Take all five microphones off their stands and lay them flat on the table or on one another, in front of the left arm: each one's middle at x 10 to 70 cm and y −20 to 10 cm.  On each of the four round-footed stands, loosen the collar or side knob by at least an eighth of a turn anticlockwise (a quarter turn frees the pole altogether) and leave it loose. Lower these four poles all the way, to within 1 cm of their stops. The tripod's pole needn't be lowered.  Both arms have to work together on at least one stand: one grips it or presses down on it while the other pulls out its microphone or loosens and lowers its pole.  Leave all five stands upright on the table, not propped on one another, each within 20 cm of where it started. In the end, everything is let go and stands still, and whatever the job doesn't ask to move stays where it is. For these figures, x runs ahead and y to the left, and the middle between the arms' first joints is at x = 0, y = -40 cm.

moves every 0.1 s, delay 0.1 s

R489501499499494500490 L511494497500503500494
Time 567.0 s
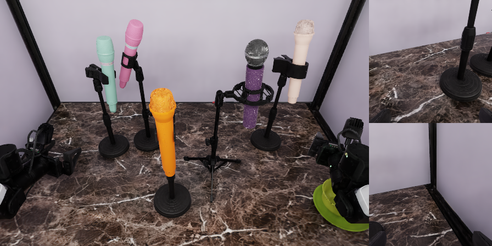C540 R610625389534507594594503466094 L408635392531521593594505467094

R478502498498488499490 L522489495500505500494
R470501497497483499484 L533479493502508500490
R465497496499479499490 L536470493504508499493
R466494497500480499493 L530472494504507499495
R465497496500479498490 L529472496504506499493
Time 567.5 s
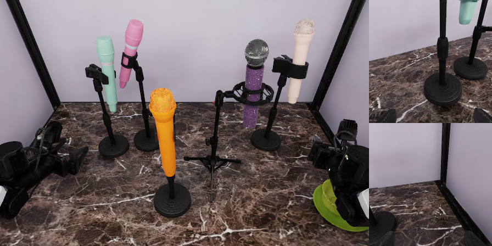C540 R603626388520510598598502480076 L420629389542518589590506457082

R462499496499478498490 L530470498504506499494
R465498495499480498493 L527469500505505499500
R462497495500478499489 L528463501507505498494
R459497494500477499490 L528462501507505498494
R464499494500479499494 L525466501506505498500
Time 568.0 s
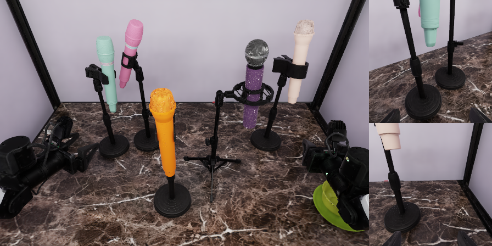C540 R593627387500512599600501500059 L431622386550516585586508449072

R459500492500477499500 L527463500506505498500
R455498491500475499500 L528461499507505498500
R461497492501479499500 L523466499506504498500
R457498490500478498500 L523465499507504498500
R455497490501477498500 L522465500506504498500
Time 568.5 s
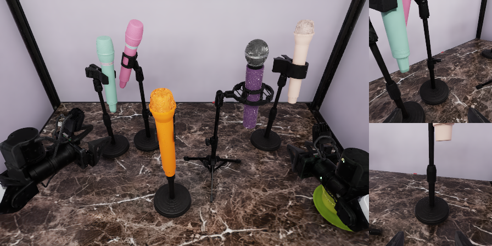C540 R580629385476515596597501524056 L442613384558511581580510441070

R458497491501479499500 L521467500506504498500
R456495492501478499500 L523463499507505498500
R454496493501478499500 L522464498507504498500
R456496495501480499500 L520466498507504498500
R453497494501479499500 L521464498508504498500
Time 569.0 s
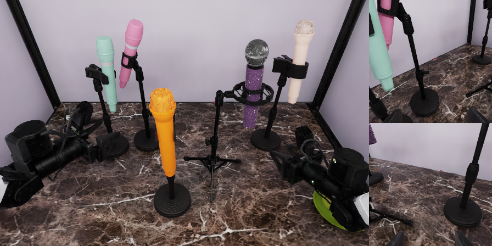C540 R563630381451517586587501550056 L452606382564508576575511435070

R452497494500480499500 L520465498508503498500
R454496495501481499500 L519466498507503498500
R452496495501481499500 L519466499507503498500
R456498495500482499500 L516470500506503499500
R458498496500483499500 L515472500506502499500
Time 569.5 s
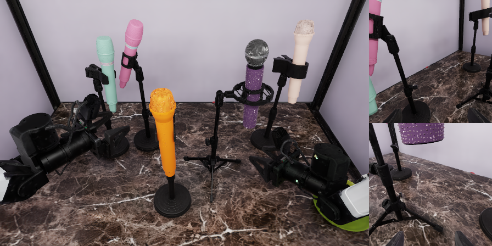C540 R547632379434520572574501567056 L459599380569504573572512432070

R465496497500486500500 L513476500506502500500
R471496498501488500500 L512479501505502500500
R475496498501490500500 L511480502505501500500
R478495499502491500500 L510480502505501499500
R480494499502492500500 L510481501505501499500
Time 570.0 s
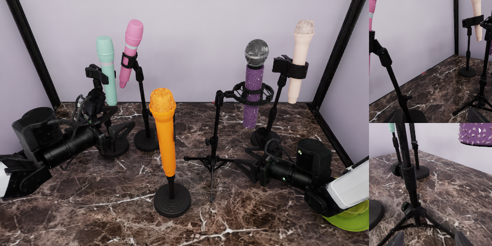C540 R537632378425522563565502576056 L463595379571502570570514429070

R482493499502493501500 L508482502504501499500
R483494499502494501500 L507481502504501499500
R484494500502494501500 L507481502505501499500
R484494500502494501500 L508482501505501499500
R486492501502495501500 L507483501504501499500
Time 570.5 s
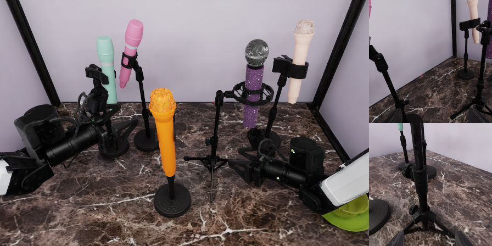C540 R534633378423522559561502579056 L465593379572501569569514429070

R488492500502496501500 L506483502504500499500
R491493500502496501500 L503483503504500499500
R493494501502497501500 L503484503504500499500
R494493501502497501500 L502486503504500499500
R494493502502498501500 L503485502504500499500
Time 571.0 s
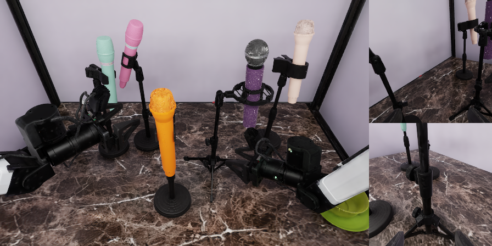C540 R532633377421522558559502580056 L466593379573501569568514428070

R495493501502498501500 L502487502504500499500
R496496500 L501492501
R498499499 L501497500
hold
hold
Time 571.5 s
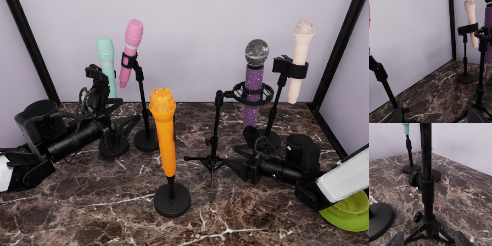C540 R530631378420521556558501582056 L466590379573499569568516428070

L500498500
L499498500
L499498500
L499498500
hold
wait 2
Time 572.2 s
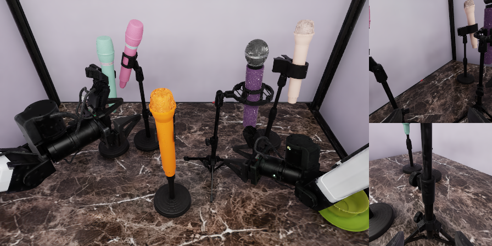C540 R530631378420521556558501582056 L467589379573498569568516429070

hold
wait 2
R495500505
R489501509501501500500
R481504515
R477506518
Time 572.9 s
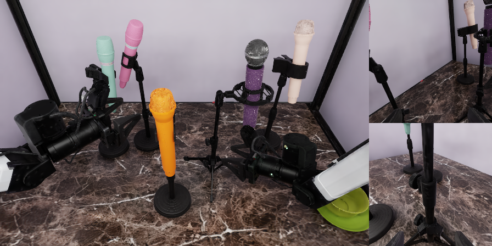C540 R528632379419521555556501583056 L467589379573498569568516429070

R477505520501503501500
R478503520501503501500
R483500518501503501500
R486499516501503501500
R492499512500503501500
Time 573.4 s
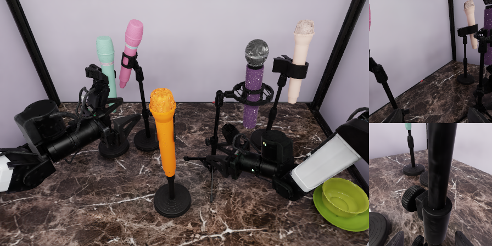C540 R517634385418521554555499584056 L467589379573498569568516429070

R495501508499503501500
R499502505499503501500
R501501503498503501500
R502500503499503501460
R502498503499503501460
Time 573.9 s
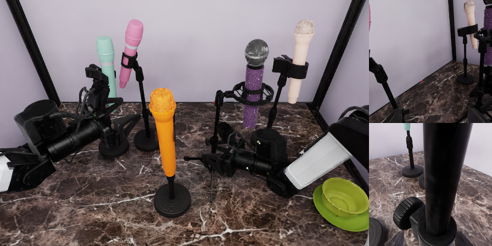C540 R515635386418521554555499584049 L467589379573498569568516429070

R502498503499503501460
R502498502499502501482
R502498502499502501483
R501498501499501501484
R501499501499501501484
R500489502501501503490
R499480504503501504490
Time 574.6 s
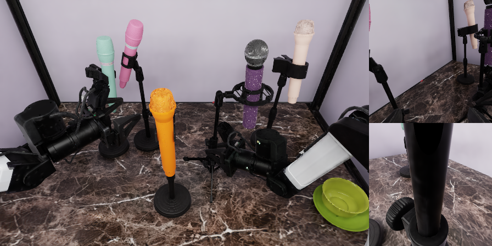C540 R516635387419521555556499583017 L467589379573498569568516429070

R499468505506502506490 L500502489500497500500
R499456505509503508490 L499504478500495500500
R500453503509506508490 L501504464501495498500
R501451500511508508490 L500502458502496497500
R501450498513509508490 L499502461502495497500
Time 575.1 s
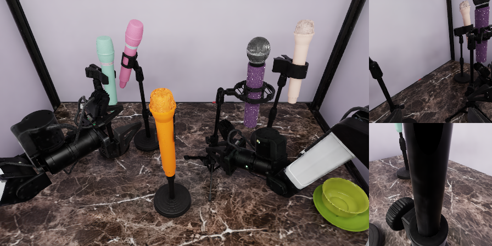C540 R516633388422521559560502580017 L468590371572497569569516429070

R504455493512511508490 L501501462502496496500
R506461490511513508490 L503498463502497495500
R507463489511515508490 L505496463502497494500
R507462488511516508490 L507493464501498493500
R507459487512517509490 L510490465501498492500
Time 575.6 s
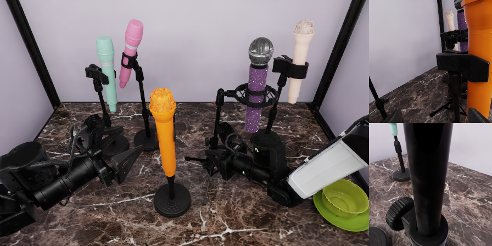C540 R515633382430523568570503571017 L472591351574492567568513427070

R509457488512517510490 L510489470500498492500
R509458488512518510490 L514489472499498493500
R510461488510519510490 L519491474498498495500
R510463489510518510490 L521491477498498497500
R510465487509518510490 L527484480498498496500
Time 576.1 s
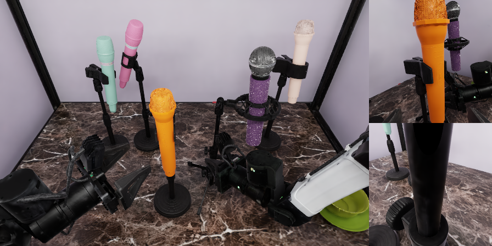C540 R515632374441522577580501561017 L478590337575489565566508425070

R511468487508518510490 L530476482498498495500
R511469489507517509490 L529477485498499495500
R510470487507516509490 L532478487498500497500
R510472486506516508490 L535478489498500497500
R510476489505514507490 L532481492
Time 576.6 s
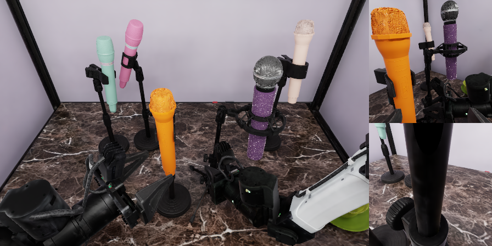C540 R514630366453519586588502547017 L490584330575488565566504425070

R508480489504512506490 L536483494498502499500
R508481492504511506490 L538484497498503499500
R507481496504509505490 L531485498498503499500
R504483497504506505490 L534486500498505499500
R503485500504504505490 L536488501498506500500
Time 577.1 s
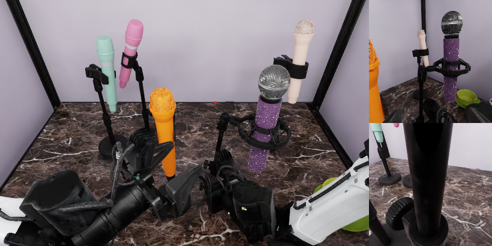C540 R514630361459518589591503541017 L501577328575486565566500424070

R503493501504503503490 L542484504499508499500
R502500501503502501490 L544484508499508499500
R504509500502501497490 L541487510499509500500
R506513500501501495490 L539487510499509500500
R506507500501501497490 L530492505499508500500
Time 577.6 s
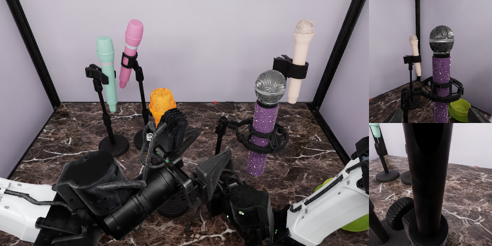C540 R515633360461520590592501540017 L513571331577484561562497422070

R504501500502501498540 L527494505499508500500
R503498500502501499540 L525496504499508500500
R504498500502500499534 L525494506499508500500
R504501500502500497500 L520495505499506500500
R504501500502500497500 L517496504500505501500
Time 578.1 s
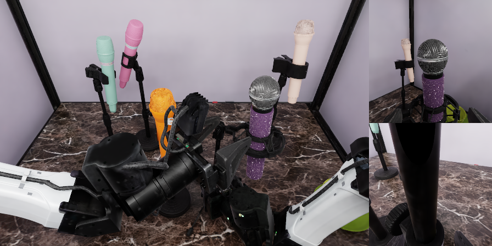C540 R515634360461520590592501540055 L521567335580482557557495418070

R505502500501500496500 L515497504500505501500
R505503500501500496500 L515497505500504500500
R505504500501500496500 L515498507499504500500
R505504500501500496500 L515497506499503500500
R505503500501500496500 L514496506499503500500
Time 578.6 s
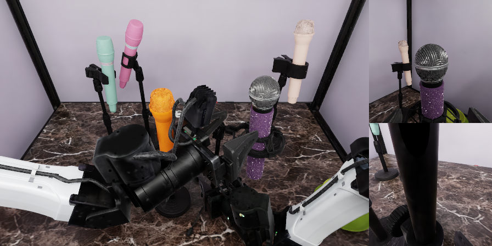C540 R515634360461520590592501540055 L524566336581482556556495417070

R503502500 L512497505500503500500
L510499503500503501500
L509501501500503501500
L508500500499503501500
L508499500499503501500
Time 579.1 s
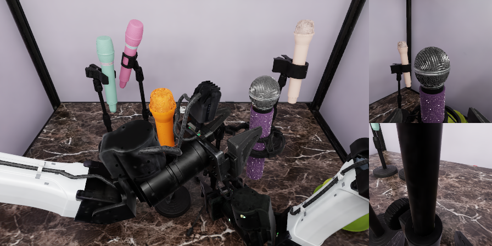C540 R516635360461520590592498540055 L525565337581481556556495417070

L508499500499503501500
L507500500
L504502501
L502504501
L501502501
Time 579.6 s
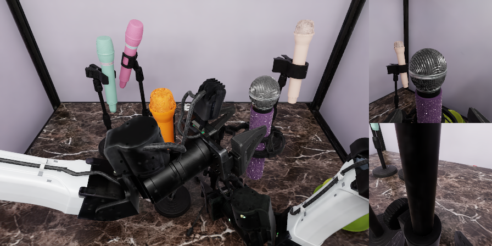C540 R516635360461520590592498540055 L527565337583482554554494416070

hold
hold
hold
L499498500
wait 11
L504499504
L508499507
L515499513
L519503518
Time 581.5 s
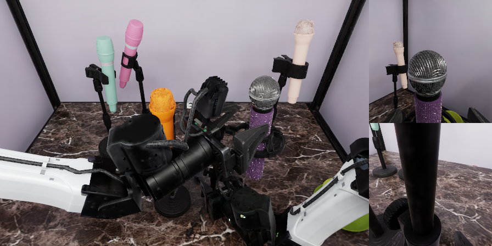C540 R516634360461520590592498540056 L529564339582481554554494416070

L522506519
L522507517500502503500
R499499501 L520508512500503503500
R498499501 L517508508500503503500
R497499501 L513508504500503503500
